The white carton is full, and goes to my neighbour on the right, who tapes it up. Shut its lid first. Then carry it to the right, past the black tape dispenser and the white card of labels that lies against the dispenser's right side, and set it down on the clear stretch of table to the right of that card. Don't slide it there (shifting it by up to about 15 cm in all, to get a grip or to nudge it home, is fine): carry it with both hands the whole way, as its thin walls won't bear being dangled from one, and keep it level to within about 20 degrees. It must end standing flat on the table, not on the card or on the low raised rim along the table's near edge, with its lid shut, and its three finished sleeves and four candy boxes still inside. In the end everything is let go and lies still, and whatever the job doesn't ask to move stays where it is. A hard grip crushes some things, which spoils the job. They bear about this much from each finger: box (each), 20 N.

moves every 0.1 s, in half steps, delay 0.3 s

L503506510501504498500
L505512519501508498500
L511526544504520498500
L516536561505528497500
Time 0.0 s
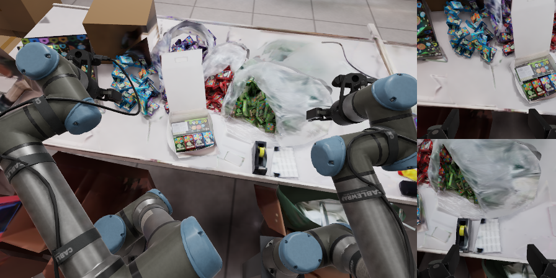C558 R602657365503588547600500494087 L423655383506588547599499489087

L522554588508540493500
L526564604509546492500
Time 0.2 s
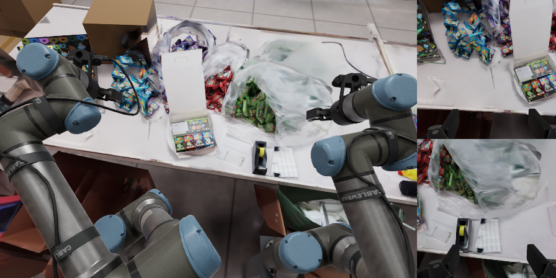C558 R602657365503588547600500494087 L424656385508588548599499485087

L530574617510552490500
L531576620510552490500
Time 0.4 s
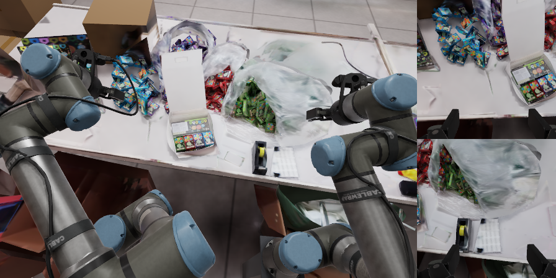C558 R602657365503588547600500494087 L426660392515586548597497474087

L532576621510554490500
L531574623509554492500
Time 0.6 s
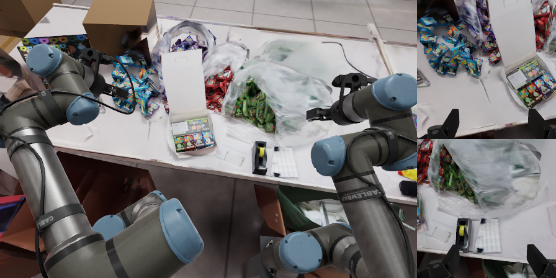C558 R602657365503588547600500494087 L428667402525584548591496459087

L531572623512554491500
L529574622512554491500
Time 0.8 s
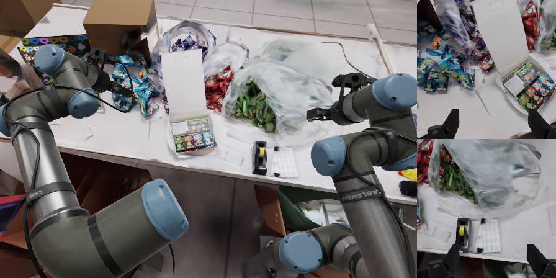C558 R602657365503588547600500494087 L431674413536582545583494445087

L531574620512554491500
L531574620509554492500
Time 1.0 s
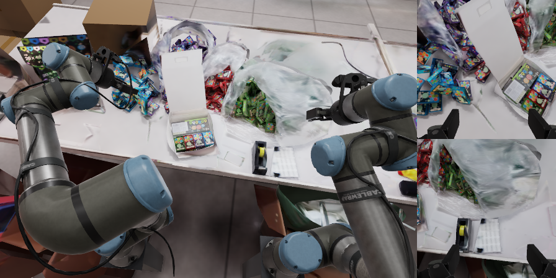C558 R602657365503588547600500494087 L434681424545579540572494431087

L532572619509552492500
L529572616510552490500
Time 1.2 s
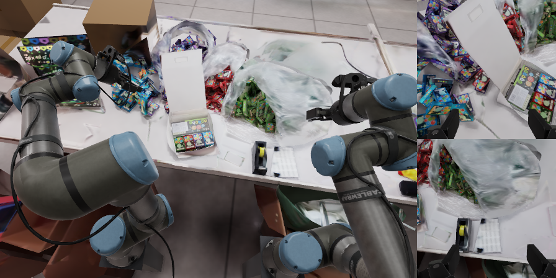C558 R602657365503588547600500494087 L436687435554576535559495420087

L525562598509544492500
L522554583508538493500
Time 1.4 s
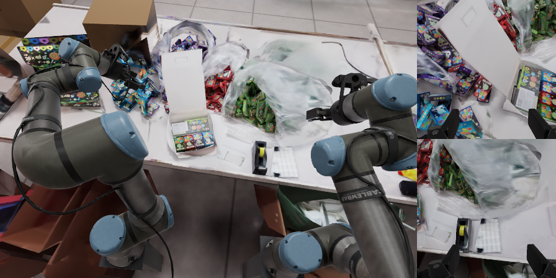C558 R602657365503588547600500494087 L439694446561574528545496411087

L515534555505526497500
L510524539502518497500
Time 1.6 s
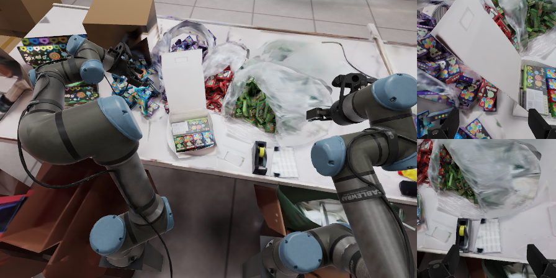C558 R602657365503588547600500494087 L442701457568571519528498404087

L505510516501508498500
L504506508
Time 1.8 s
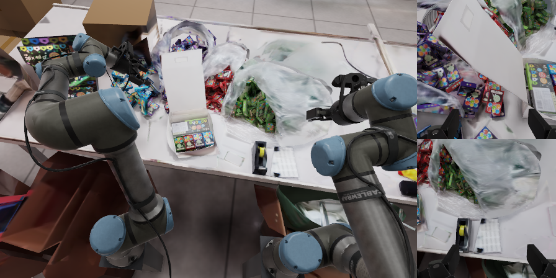C558 R602657365503588547600500494087 L443704462570570515521500402087

hold
hold
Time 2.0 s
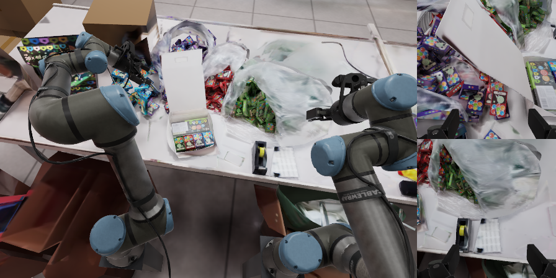C558 R602657365503588547600500494087 L443705464570570513518500402087

hold
L513500503
